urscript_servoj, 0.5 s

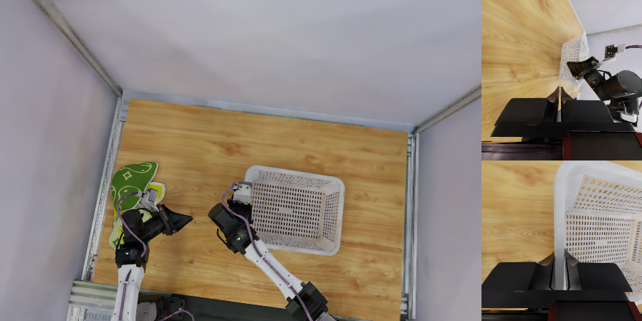R joints 52 128 111 -46 38 40, 382 42 106, 70 -9 -71, 0 -99 13, 13. L joints 11 70 41 -11 48 -38, 311 223 170, 64 -63 -44, 7 -52 85, 0. Camera 263 39 1414, 20 3 -98, 13 -99 0
servoj([0.9072, 2.2270, 1.9286, -0.8067, 0.6570, 0.7005]) # right
rq_move(219) # right
servoj([0.1855, 1.2270, 0.7154, -0.1874, 0.8300, -0.6715]) # left
rq_move(255) # left

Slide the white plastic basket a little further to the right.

servoj([0.8887, 2.2658, 1.8819, -0.7746, 0.6620, 0.7068]) # right
rq_move(61) # right
servoj([0.1855, 1.2270, 0.7171, -0.1874, 0.8300, -0.6715]) # left
